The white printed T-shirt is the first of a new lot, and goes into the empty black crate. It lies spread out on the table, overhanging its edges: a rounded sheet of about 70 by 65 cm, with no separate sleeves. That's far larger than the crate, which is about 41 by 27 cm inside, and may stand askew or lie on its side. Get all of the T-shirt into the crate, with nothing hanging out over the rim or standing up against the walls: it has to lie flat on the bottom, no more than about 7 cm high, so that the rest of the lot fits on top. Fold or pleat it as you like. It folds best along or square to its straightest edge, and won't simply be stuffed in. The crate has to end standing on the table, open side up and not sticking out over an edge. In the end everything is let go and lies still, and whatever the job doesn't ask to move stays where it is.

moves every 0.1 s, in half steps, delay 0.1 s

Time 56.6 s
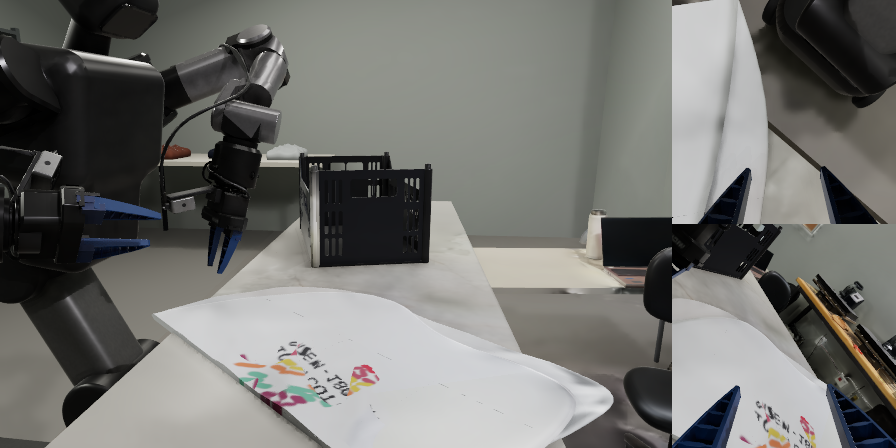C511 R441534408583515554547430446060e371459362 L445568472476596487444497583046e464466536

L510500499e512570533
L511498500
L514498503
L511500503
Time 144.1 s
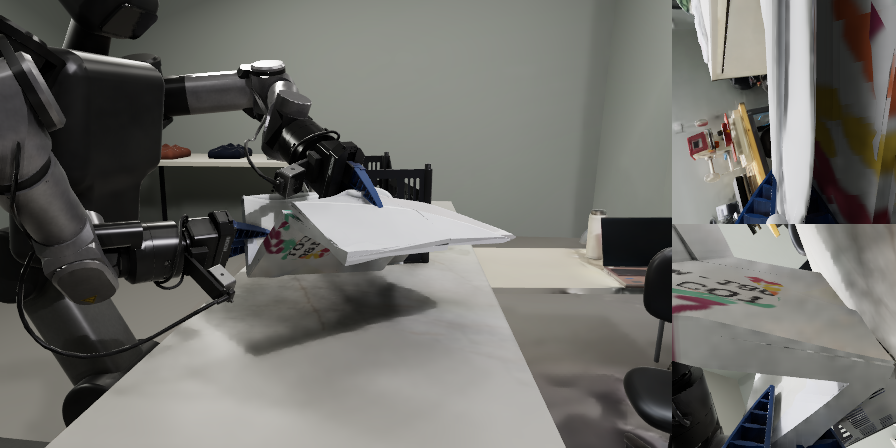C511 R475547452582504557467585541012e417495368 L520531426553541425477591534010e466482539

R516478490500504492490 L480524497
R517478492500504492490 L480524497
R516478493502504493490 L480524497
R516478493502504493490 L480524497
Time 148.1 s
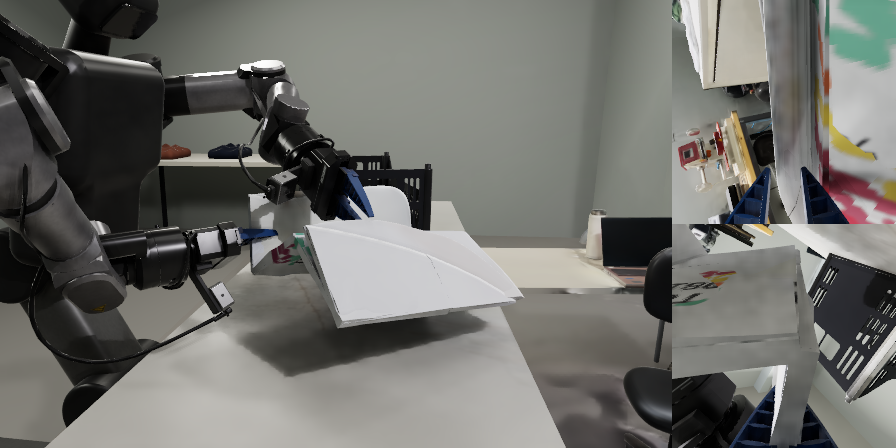C511 R477545453584497554453546576003e417502369 L515535427549545425475589537031e466480540

R500498500 L484466527506502503529
R500496500 L477458542507502504514
R500496500499500499500 L477460536506500503506
R501494499 L475462538507500504500
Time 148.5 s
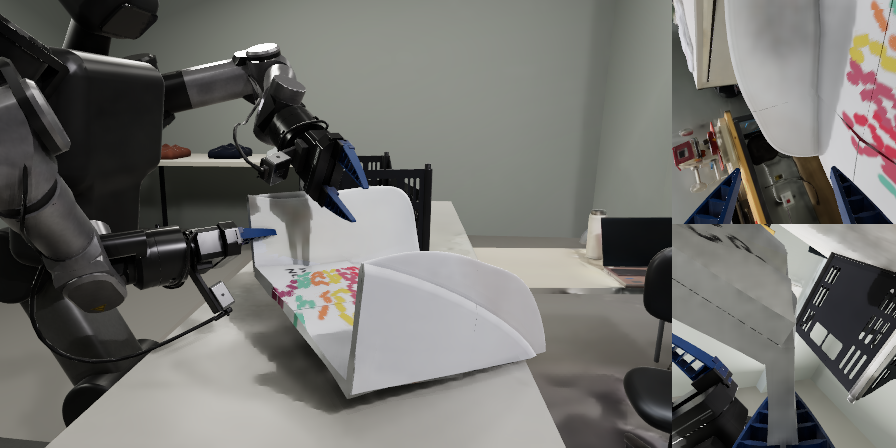C511 R477545453584497554453546576002e416501369 L511527433548549427472587540060e464470545

R503492497497500497499 L470462546510502504500
R503494497 L471454550508502503500e470438541
R501496499 L481472529e481468527
R501494496494500497499 L480478531506500503500
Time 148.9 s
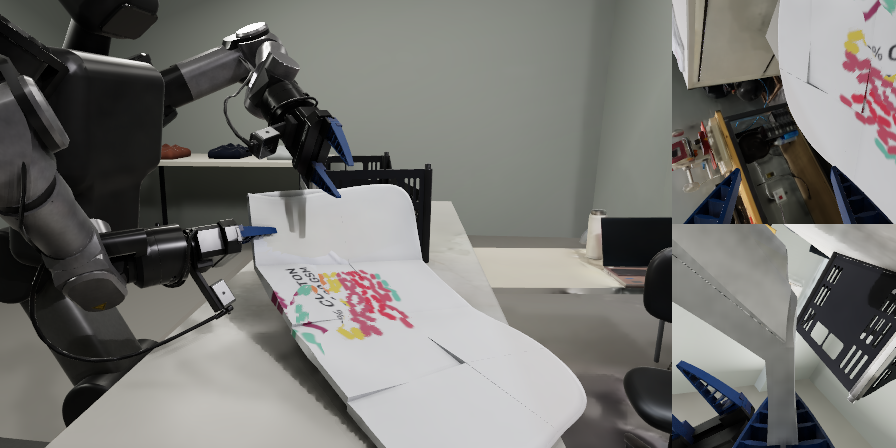C511 R477545453584497554454547575002e416501369 L507520442546554429470584544060e458458551

R503490494493500496499 L468476548510502507500
R504490493493500496499 L465466556511502506500
R501496496 L481478532506500503500
R502494493496500499499 L477484534507500504500
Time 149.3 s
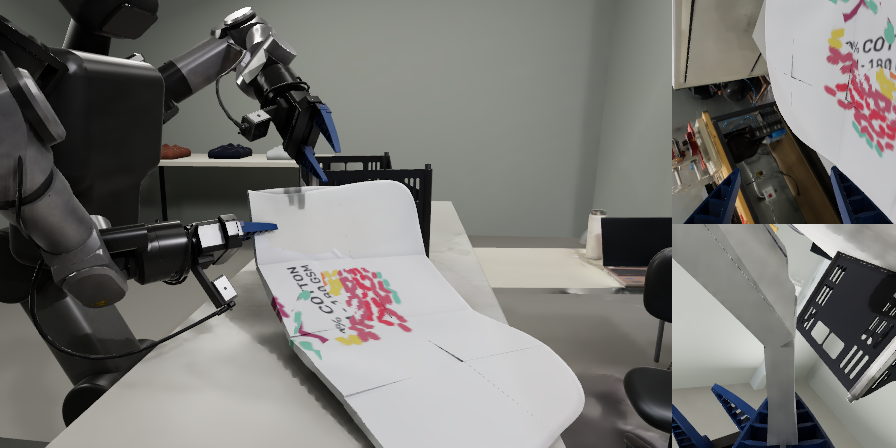C511 R478543453584496554455551573002e416499368 L501515451544560433467580550060e452450557

R503492492493500496499 L467486549511500509500
R504488490492502494499 L464476557513500507500
R503492494494502497499 L478486535507500504500
R504492493494500497499 L477496536507500504500e481500529
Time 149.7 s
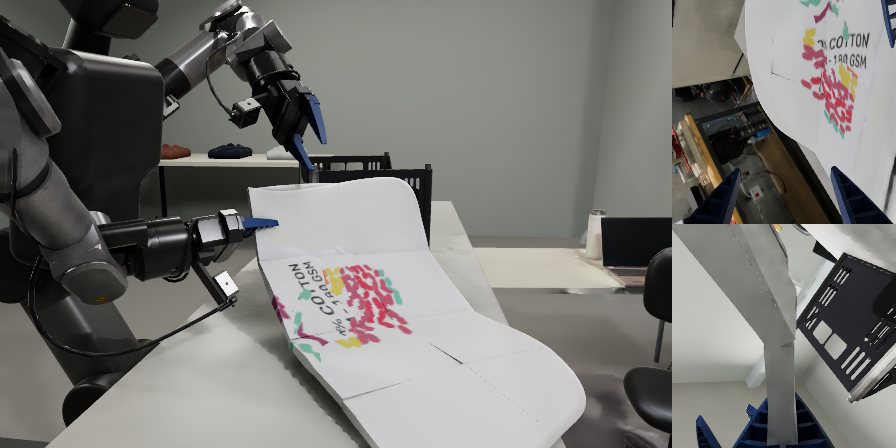C511 R479541451584496554456555571002e415497367 L496513459540566437463575555060e446445562

R504490490490500496499 L465504553513500507500
R504488487489500494499 L464500555511500509500
R503492492494500497499 L477496534507500504500
R503494494494502497499 L486510522506500503510
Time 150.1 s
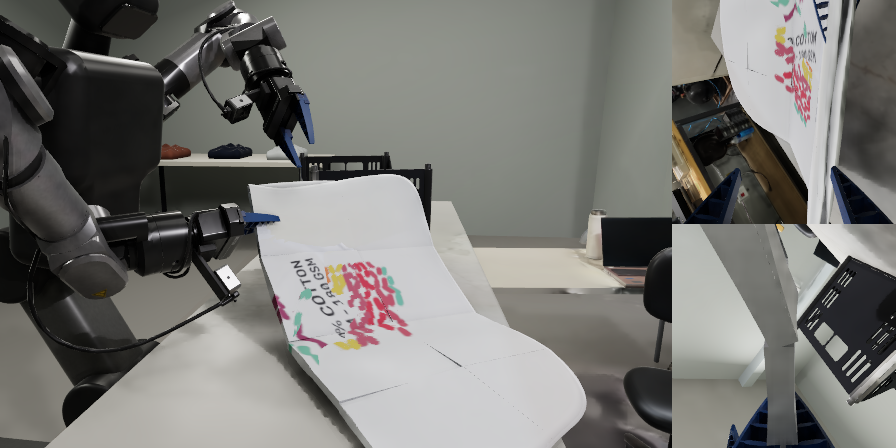C511 R480539450584497554458560568002e414494366 L490513469537573442459569560060e441445568

R503496494494502497499 L487522521506502503510
R503496494496500499499 L488526522504500504506
R503496494496500499499 L490524521504498504500
R500496494 L491520517506500503500
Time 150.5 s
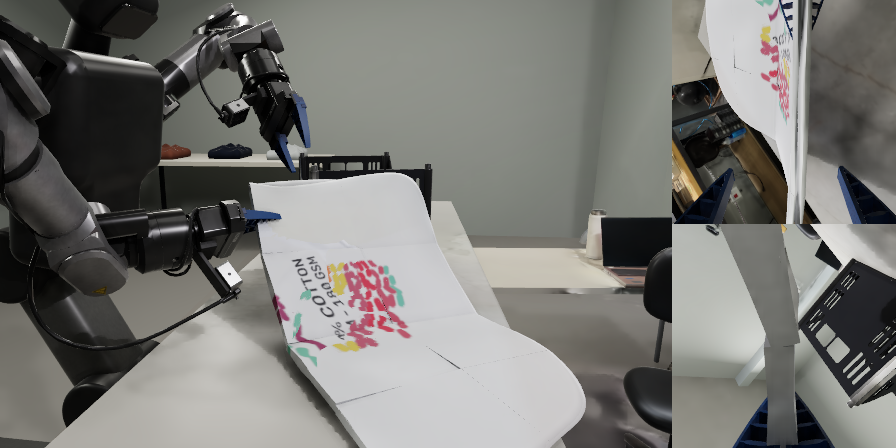C511 R480538449584497554459563566002e414493366 L487516473536575444458566563069e440446571

R500498494497500497499 L493516513
R501500496 L494514511
R501500496 L496512510503500503500
R501498496497500500499 L496512507
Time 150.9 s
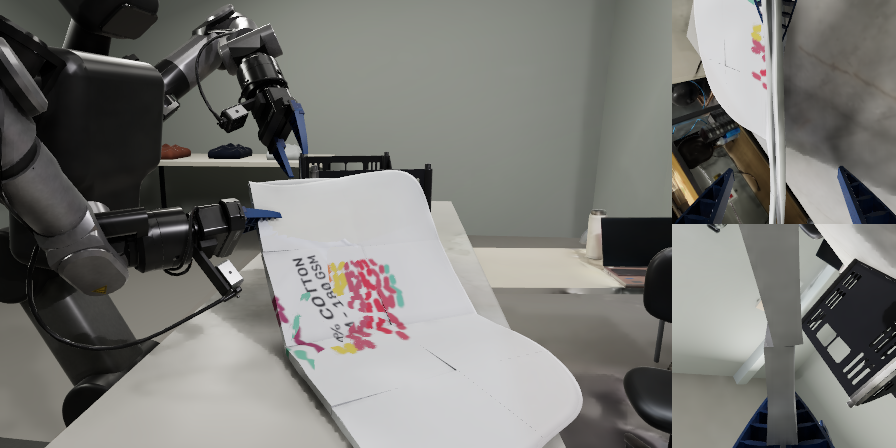C511 R480537449584496554460564566002e414493366 L486519475535577446458564564069e440446572

R501498496 L497512508
R500498497496502499499 L494512508503500503500
L496506504
hold
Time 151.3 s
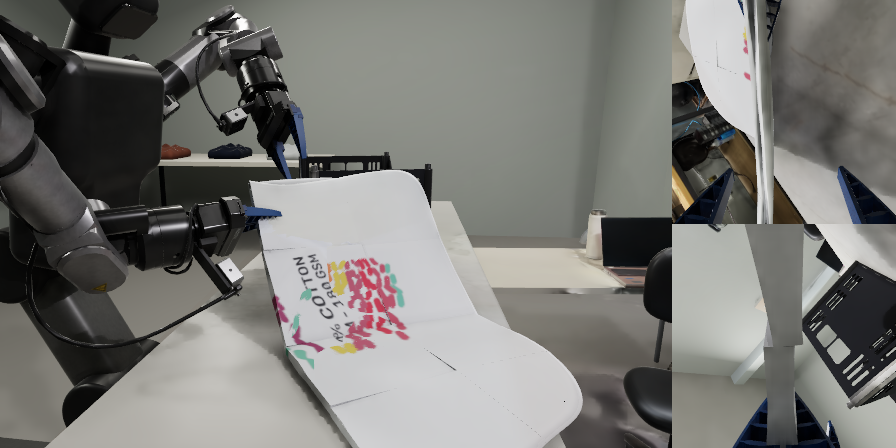C511 R480537449584497554461566564002e413492365 L485520477534578447457563565069e440447572

hold
hold
L523502489497508500500
L546500481496518501500
L557504478494516503500
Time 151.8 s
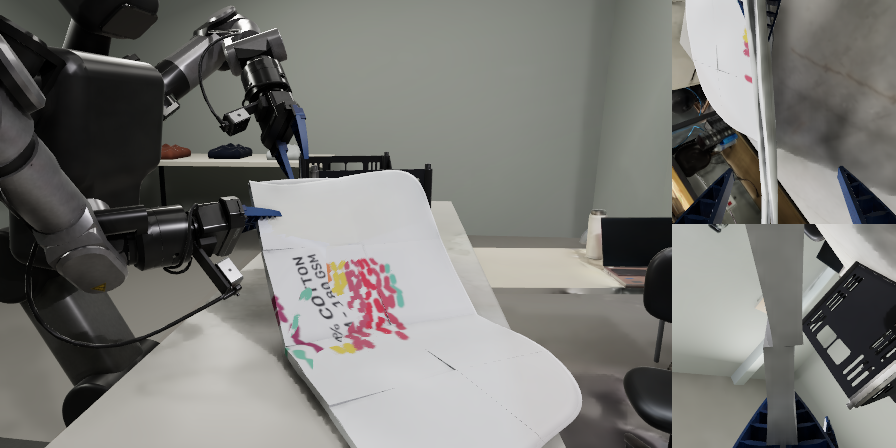C511 R480537448584497554461566564002e413492365 L488520475531578445461563567069e441448571

L554506475493514504500
L537520472496510504494
L527532471497504503494
L509524480
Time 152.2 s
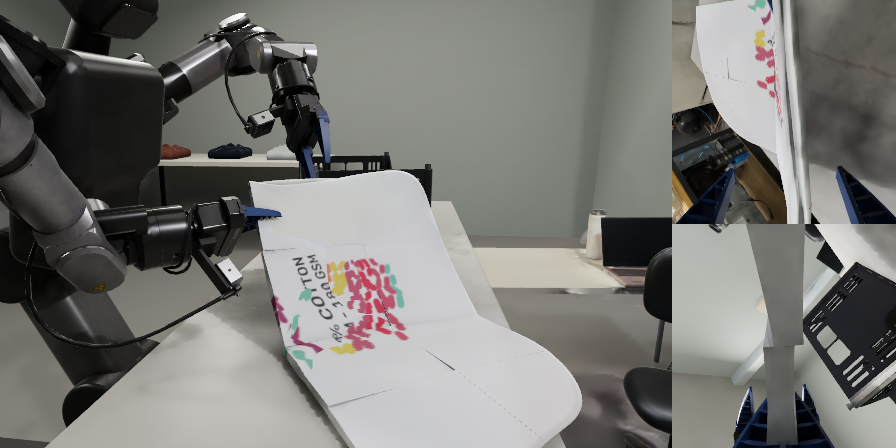C511 R480537448584497554461566564002e413492365 L498524469524576440466565568064e448452567

L507520485500500500492
L509522483500498500493
L506526483
L504516490
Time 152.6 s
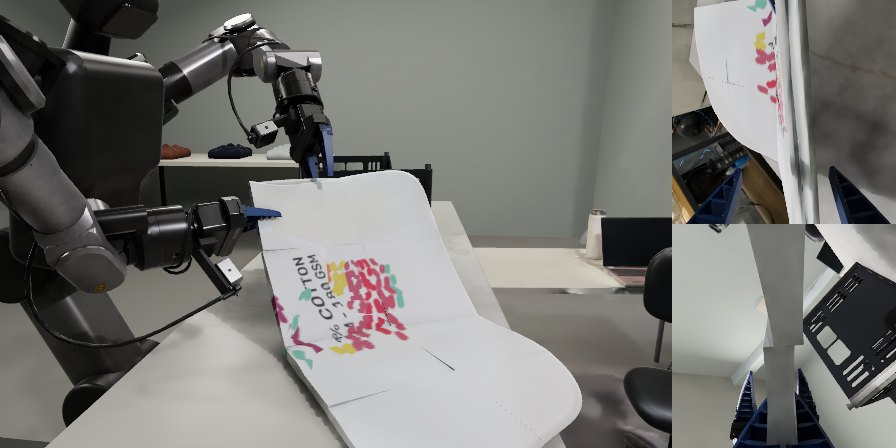C511 R480537448584497554461566564002e413492365 L499527466524576440466565568057e451453563

L504514493500500500493
L506514492500500500493
L503516492
L503512492
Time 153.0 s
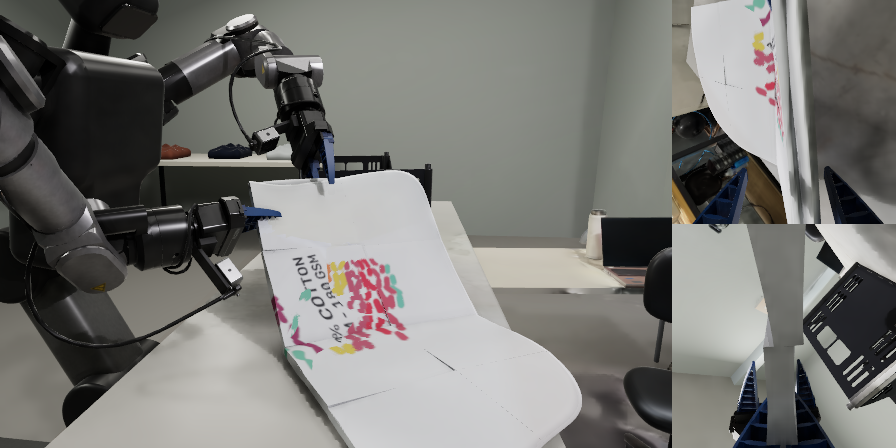C511 R480537448584497554461566564002e413492365 L500530464524576440466565568051e453454561

L504512493
L504514493
L503512494
L503508497
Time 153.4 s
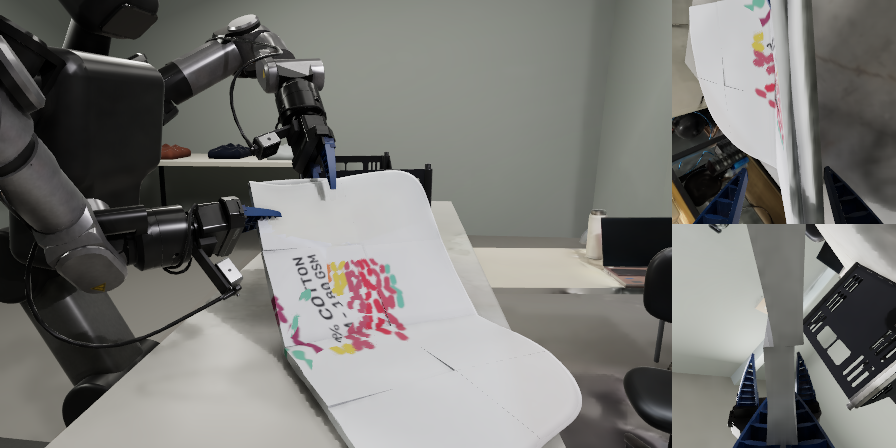C511 R480537448584497554461566564002e413492365 L500532463524576440466565568051e454455559

hold
hold
hold
hold
L499504504500500500469
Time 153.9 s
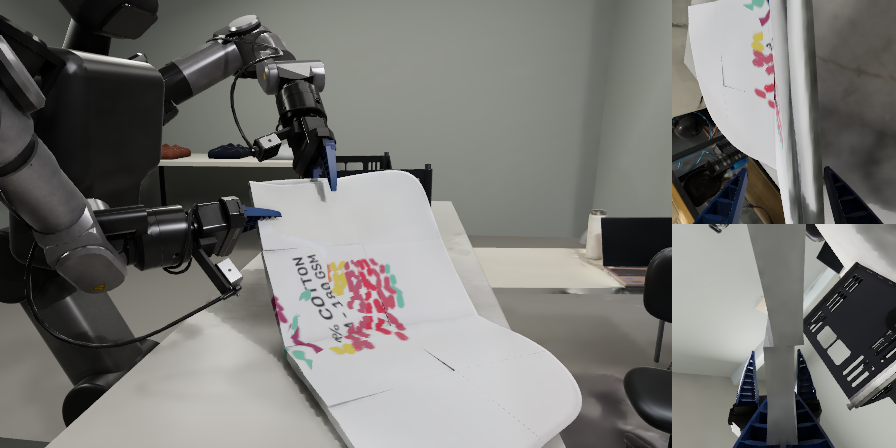C511 R480537448584497554461566564002e413492365 L501532463524576440466565568051e454455559

L497506508500500500469
L494508511500500500482
L496506507
L497504503
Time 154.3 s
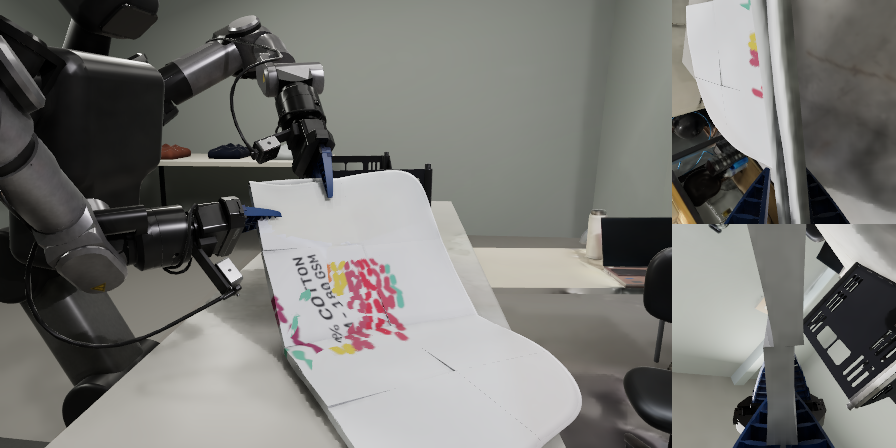C511 R480537448584497554461566564002e413492365 L500534464524576440466565568021e454455560

hold
hold
hold
hold
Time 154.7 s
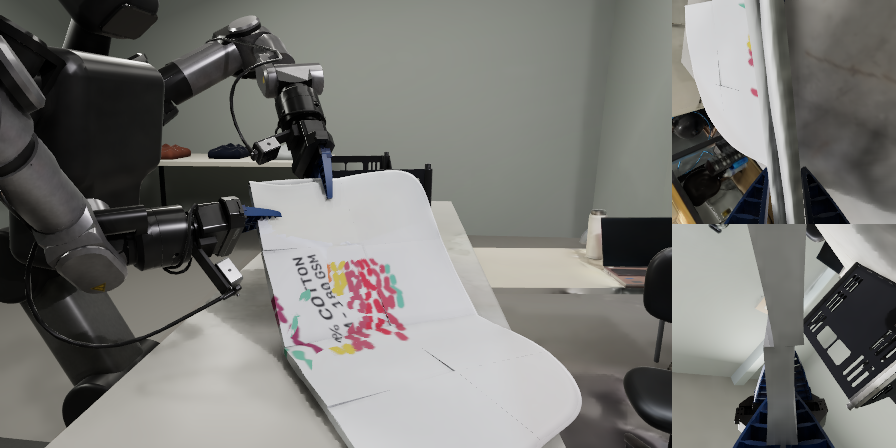C511 R480537448584497554461566564002e413492365 L500534464524576440466565568021e454455560

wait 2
L500498500500500500480
L500498500500500500480
L500500500500500500490
L500500500500500500491
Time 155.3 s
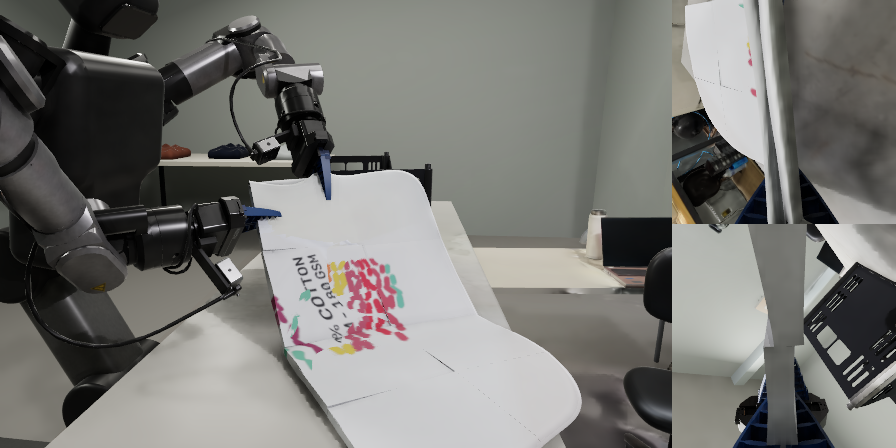C511 R480537448584497554461566564002e413492365 L500534464524576440466565568010e454455560

L500500500500500500491
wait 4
R499500499503498500528 L500498500
R496500499503498500528
R473504481500500500540 L500496500
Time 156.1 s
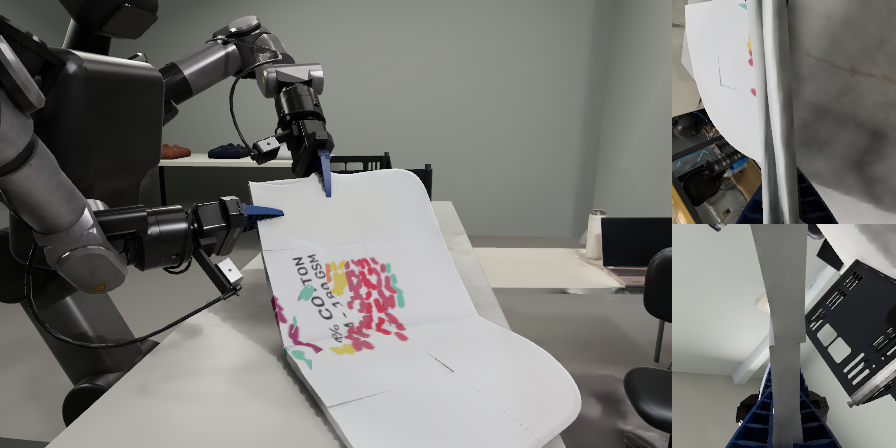C511 R480537448584496555461565565017e413492365 L500534464524576440466565568010e454455560

R447504465500500500528 L500494500
R440508458500500503516 L500492500
R441506459500502503512 L501468496497498497492
R440504458500502503509 L503444492496496496492
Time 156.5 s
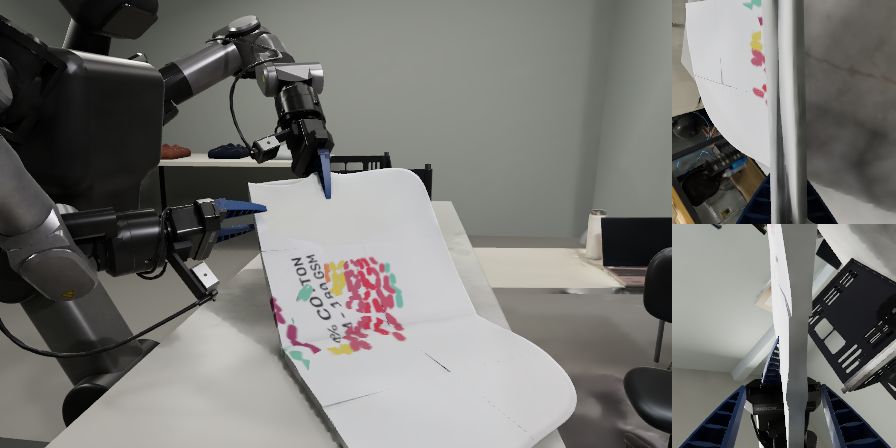C511 R469536441584496555461566564055e405489361 L500532464524576440465565568009e453454560

R448504467500500503505 L504442490494498494492
R455504468 L503438492494498494492
R457500470 L503430492493496493492
R455500468 L504420487492494491492
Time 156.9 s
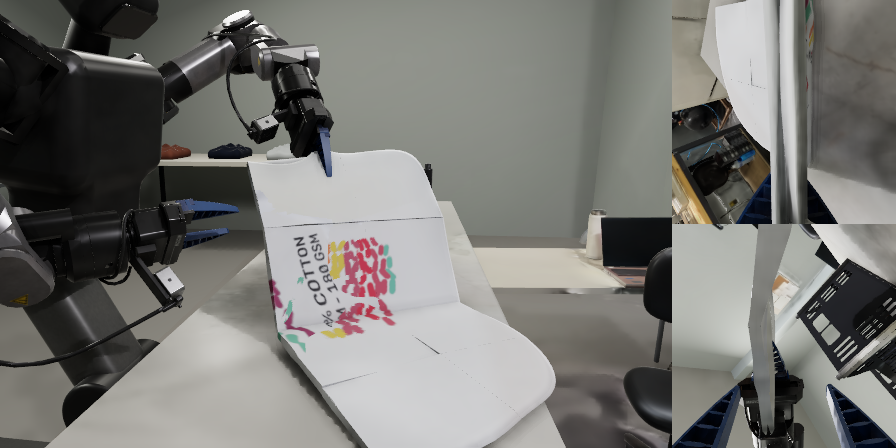C511 R461536436583496555461566564059e398486359 L500521463528573438466568565009e450451562

R459500472 L502422490492494491492
R462500475 L502422490490496490492
R465502478 L503422492490496490492
R473502481 L504422493487494490492
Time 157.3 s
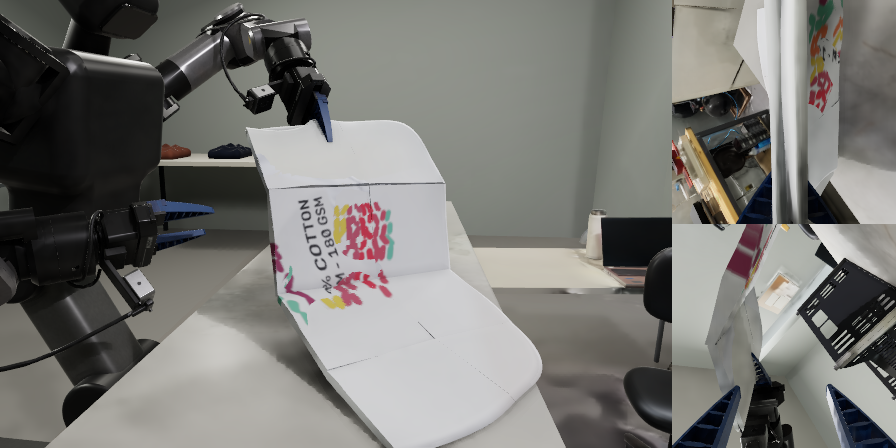C511 R452535430584496555461566564059e392483358 L501504461535567435467574558009e445446564

R482502487 L504420493486494488492
R485502490 L503420494486494488492
R490502493 L503418494483494488492
R496504496 L503418494482496487492
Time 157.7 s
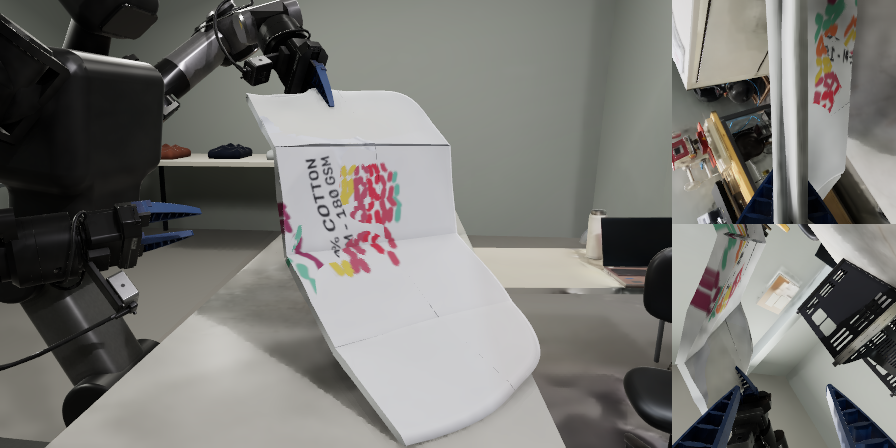C511 R449535428584497554461566564059e389482357 L502489461543557430470582549009e441444567

L501420496482496487492
L501420499482494487492
L501420499480494486492
L501422499480494486492
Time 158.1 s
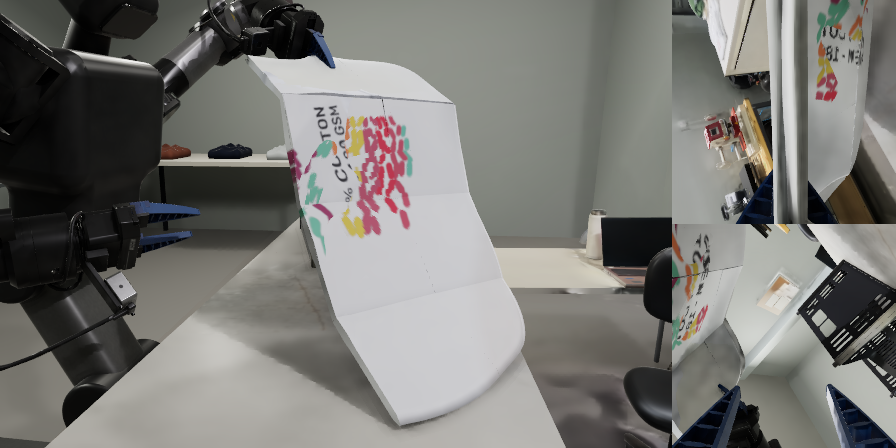C511 R449536428584497554461566564059e389482357 L502476460550546426474589538009e437442570

L501422499482494484492
L501420501482494484492
L500422503482494484492
L500422503482494484492
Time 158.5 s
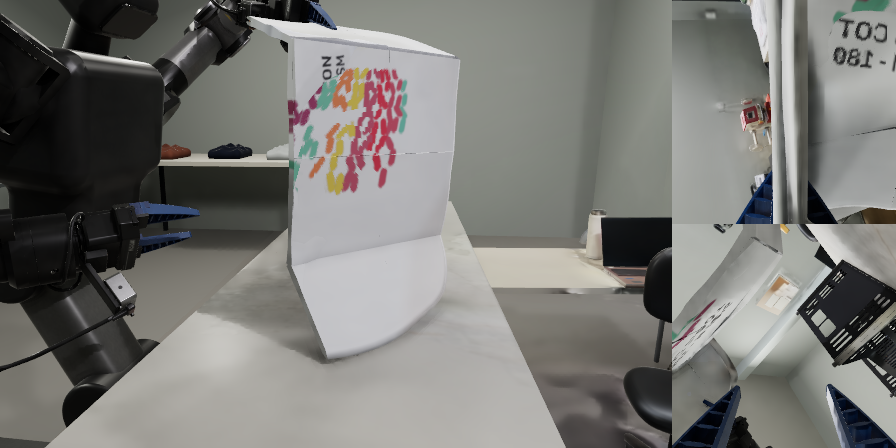C511 R449536428584497555461566564059e389482357 L504459461559529424482596523009e433441573

L497420503480494483492
L499426504483494483492
L499428504483492483492
L500426506480492483492
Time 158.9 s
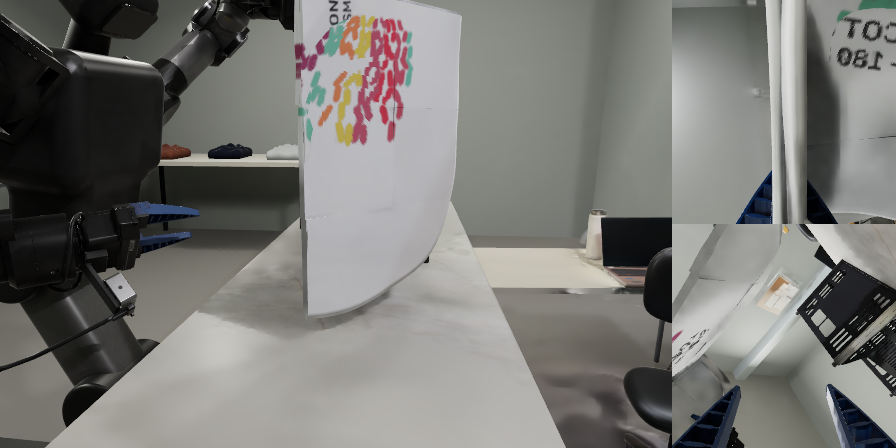C511 R449536428584497555461566564059e389482357 L504444462565512425493599509009e432442574

Re510502502 L497432506483494483492
Re510502502 L501432510485492484492
L500426511485490484492
L498426513483490483492
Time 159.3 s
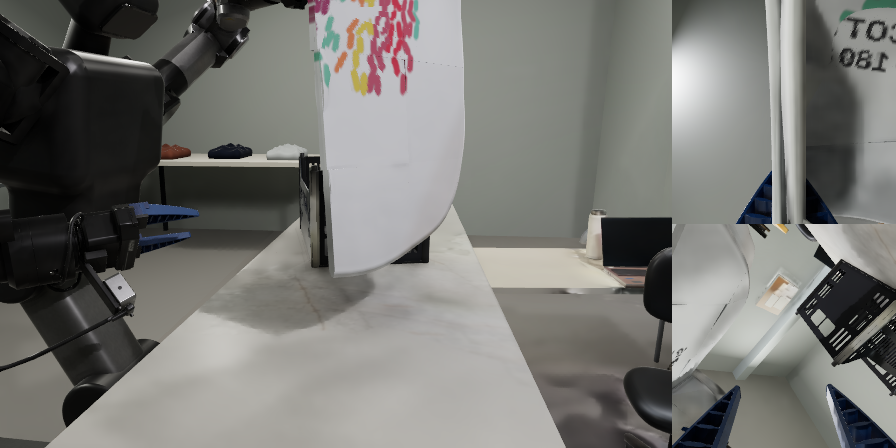C511 R449536428584497555460565564059e390482357 L504430464570495429504600497009e432442574

L498426516485490484492e509504497
L498430518486488486492
L497426520486488486492
L494426523489488486492
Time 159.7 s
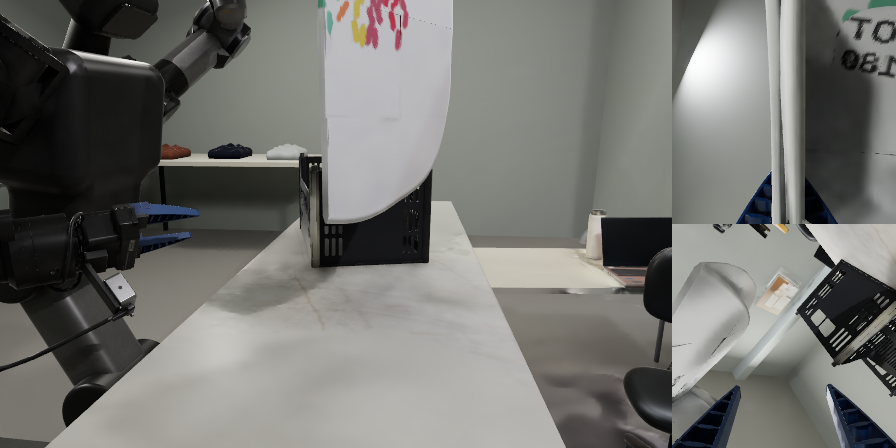C511 R449536428584497555460566564059e390482357 L504418467574482435513598488009e433442574

L494424525489488486492
L491422525489486486492
L492430535490484487492
L489436544492484489492
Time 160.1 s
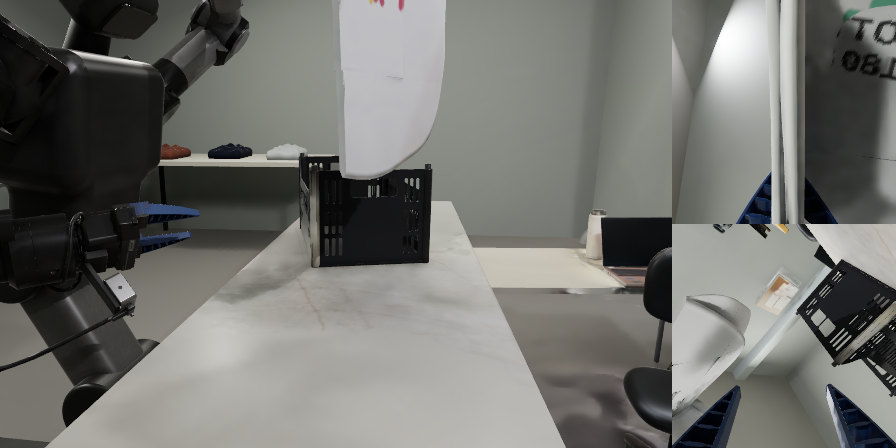C511 R449536428584497555460566564059e390482357 L503403474578470445525595483009e432440573

L492440549493482490492
L495458561496482493492
L493476571497482497492
L495486575497482500492
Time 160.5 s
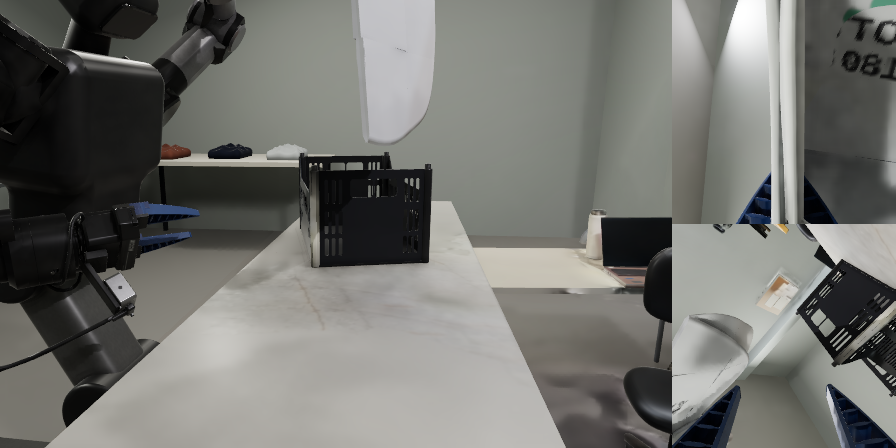C511 R449536428584497555460566564059e390482357 L502395486583465457531594484009e429440575

L493490571499484499492
L493496573500484500492
L495500575500482503492
L495500575499482501492
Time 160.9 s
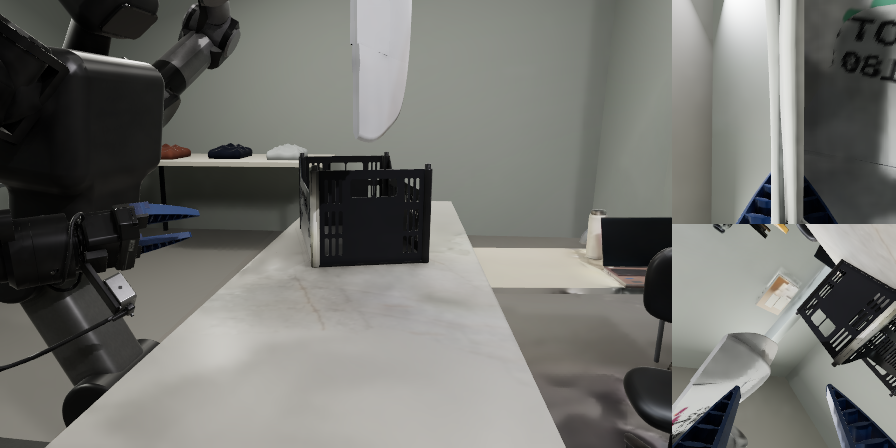C511 R449536428584497555460566564059e390482357 L502394499588466466531594487009e425442580

L495500572500484500492
L496500573500484503492
L495500575500482503492
L493498573499482501492
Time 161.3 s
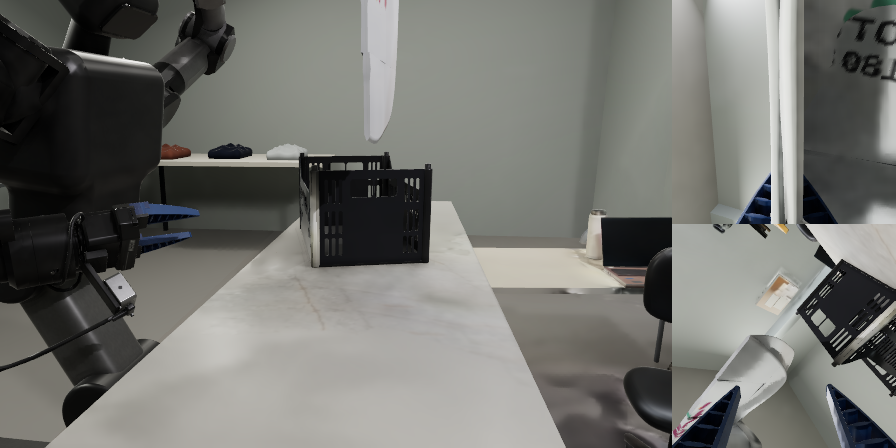C511 R449536428584497555460566564059e390482357 L501395516592468479531595492009e420446585

L492498572500484500492
L492498572501484501492
L493500573500482503492
L493498573499484501492
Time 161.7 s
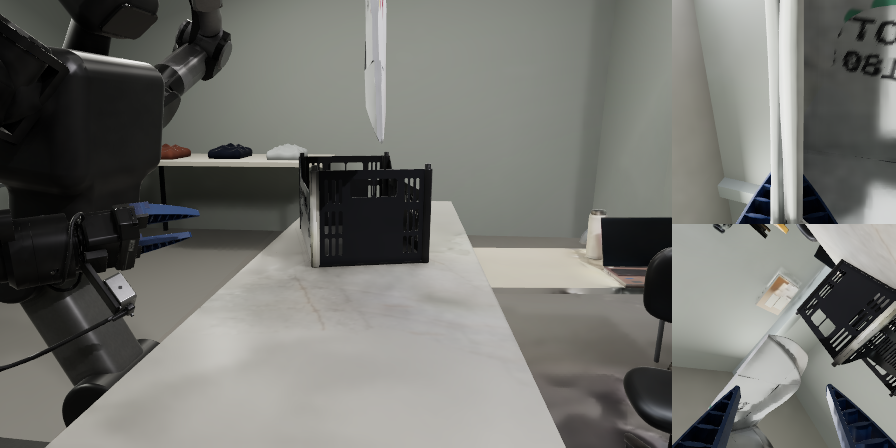C511 R449536428584497555460566564059e390482357 L500396529595470489530595496009e417449589

L493498573499484501492
L493498576499482501492
L493498568500484500492
L495496544500490500492
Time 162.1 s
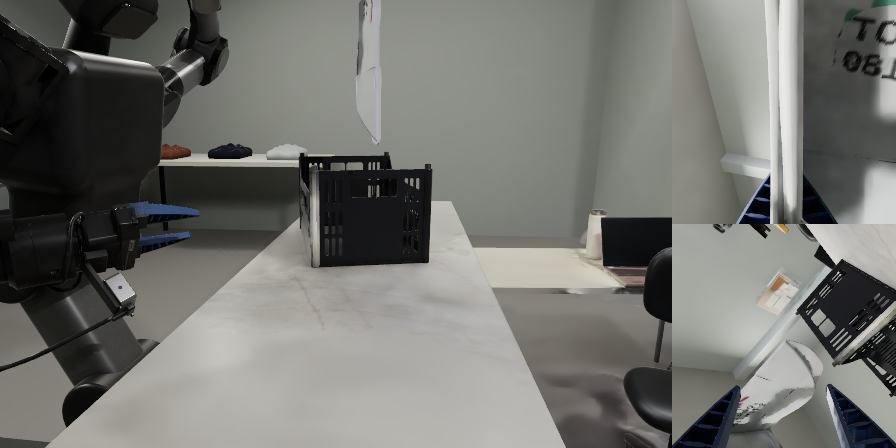C511 R449536428584497555460566564059e390482357 L499397545596472501528596500009e414453592

L495496535500492500492
L495496535500492500492
L497496537497492500492
L495496530499494499492
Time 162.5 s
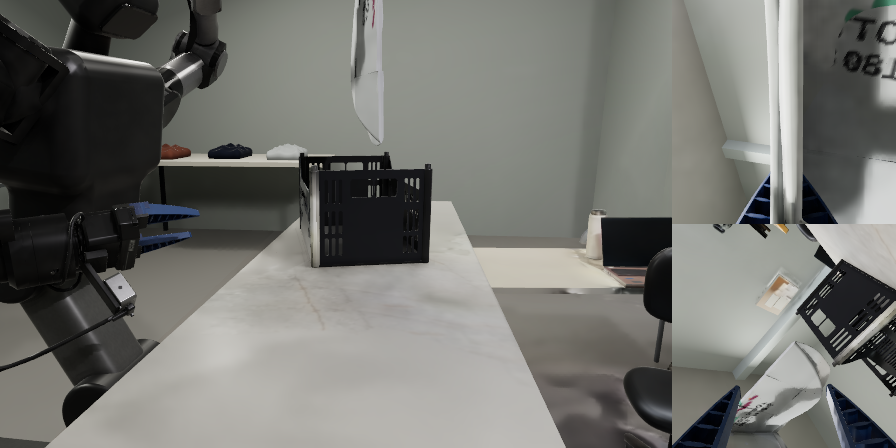C511 R449536428584497555460566564059e390482357 L499397552596473507527596502009e413455593

L495496524
L497496520500496500492
L498496513
L498496513500496500492
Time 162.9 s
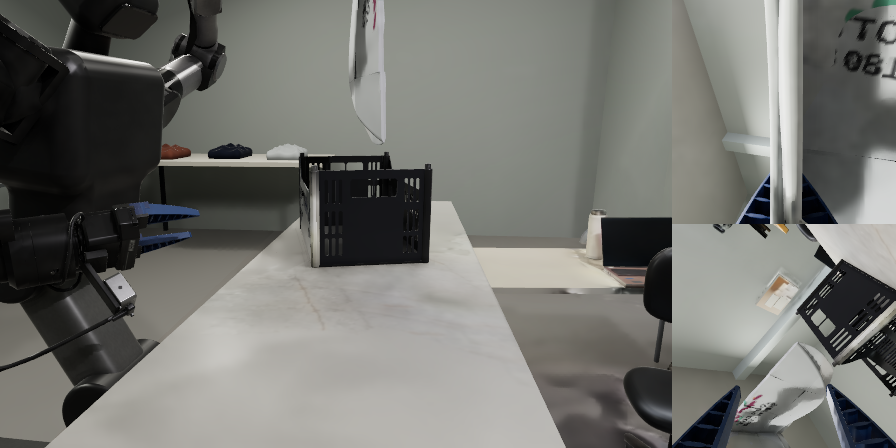C511 R449536428584497555460566564059e390482357 L499397556596473509527596503009e412456594

L497496511
L497496514
L497496514499498499492
L497496506
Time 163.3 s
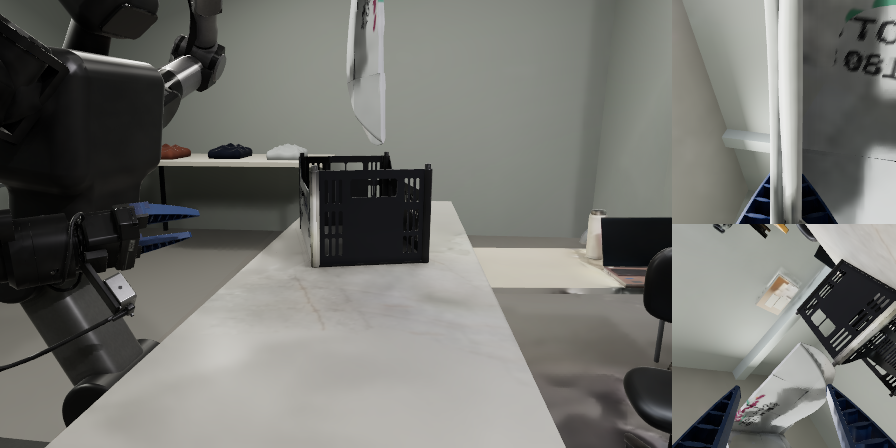C511 R449536428584497555460566564059e390482357 L499397558596473511527596503009e412457595

L497496503
L497496500
L497496500
L497496500
L497496500
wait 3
L490528501500498508492
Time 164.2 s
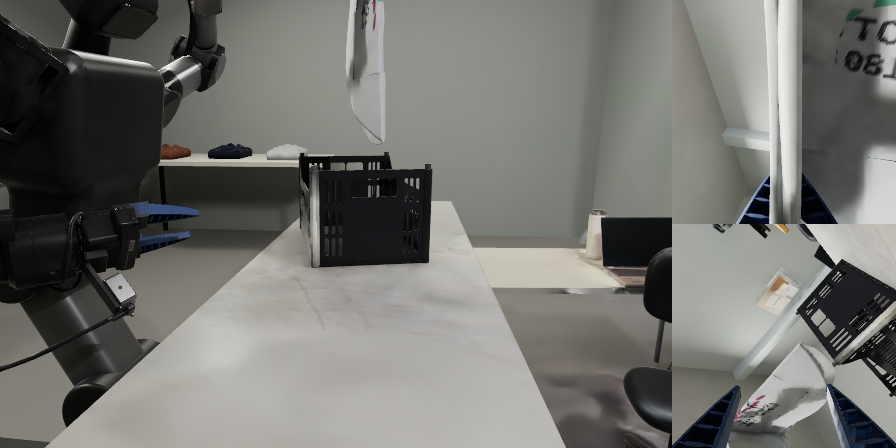C511 R449536428584497555460566564059e390482357 L498397559596473511527596503009e412457595

L479556501498498516492
L475562500500500517492
L475562500500500517492
L475566502498500518492
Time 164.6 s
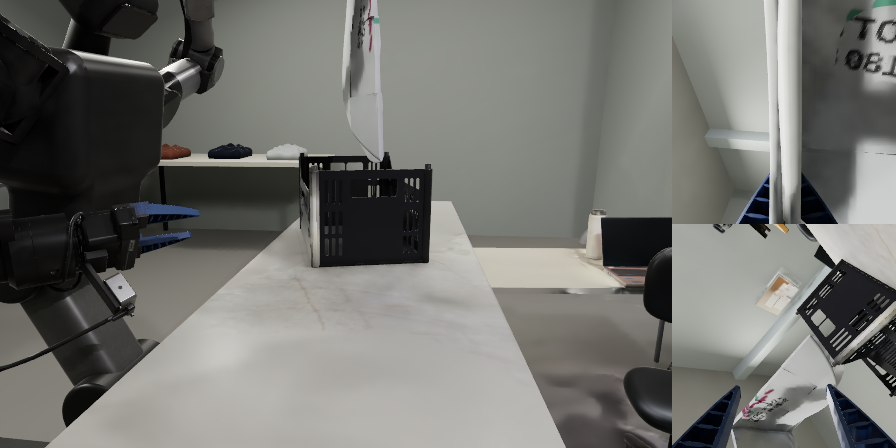C511 R449536428584497555460566564059e390482357 L494409559598485513515599502009e410460596

L476564501497500517492
L479564501497500517492
L480568500498500518492
L482564501498500518492
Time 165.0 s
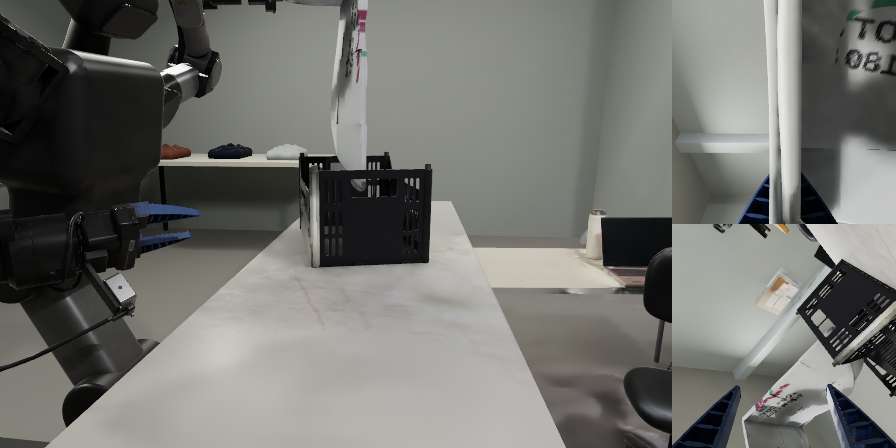C511 R449536428584497555460566564059e390482357 L490423560599498513502600501009e407463598

L487566501498502518492
L493574504498500521492
L494568503497500520492
L499566501497498520492
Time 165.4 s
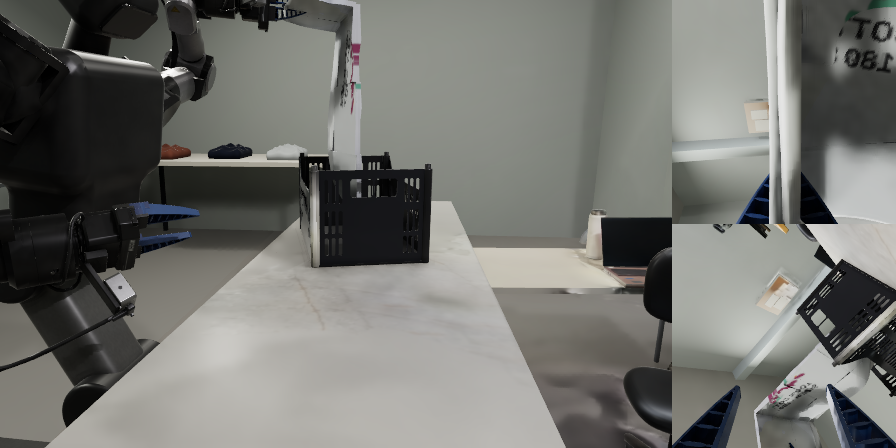C511 R449536428584497555460566564059e390482357 L487436560599511512489599499009e403465599

L503572503498498521492
L504566501500500520492
L523560503498500521492
L541558505497500523492
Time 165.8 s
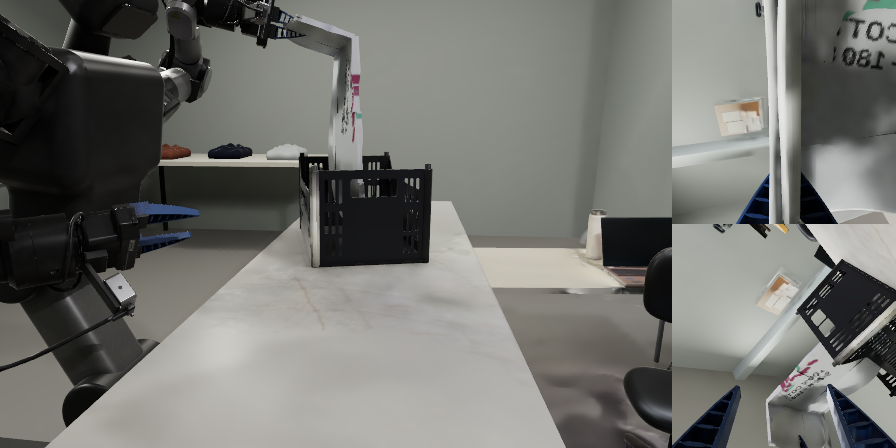C511 R449536428584497555460566564059e390482357 L489448560596525513476597497009e401465599

L535546505498500518492
L542534506497500517492
L559534507497500520492
L551530506498500516492
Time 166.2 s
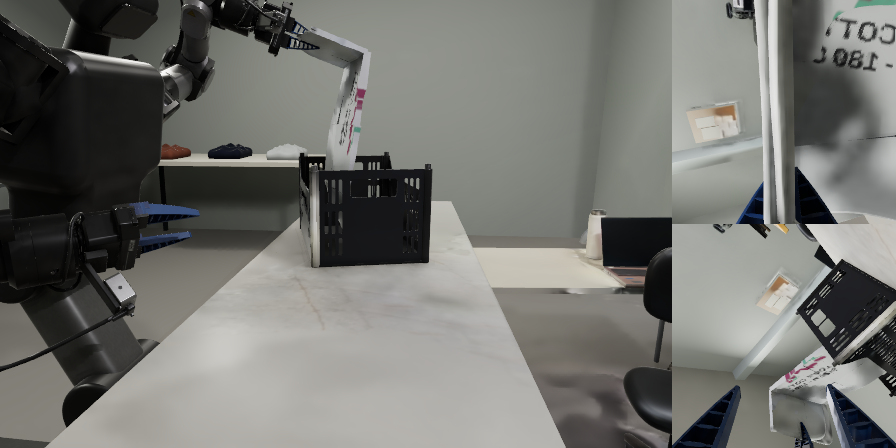C511 R449536428584497555460566564059e390482357 L498456561592537512464593495009e404463598

L551528506500500514492
L558532508498500516492
L548530506497500514492
L545536506498500513492
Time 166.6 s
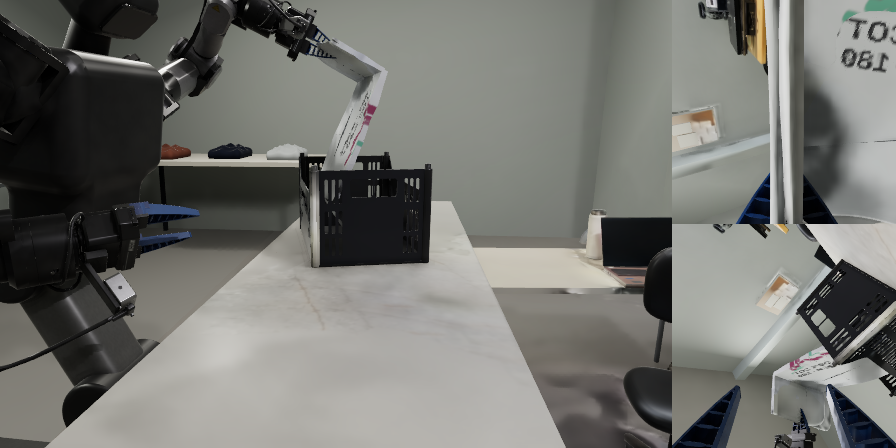C511 R449536428584497555460566564059e390482357 L508460563589545511455589494009e410460596

L554544506500500511492
L542540506500500511492
L540542506498500510492
L548548506498500510492
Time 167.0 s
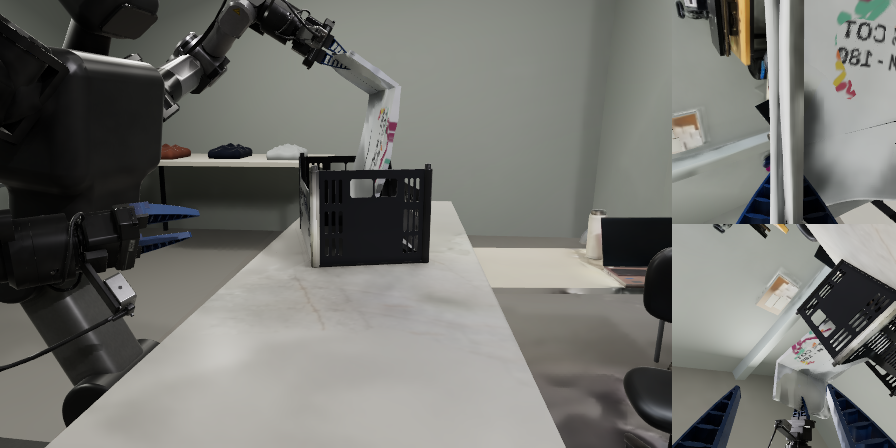C511 R449536428584497555460566564059e390482357 L517467564586550511450586494009e415458594

L540544506500498508492
L541542508500498508492
L549548508500500508492
L538544508500500508492
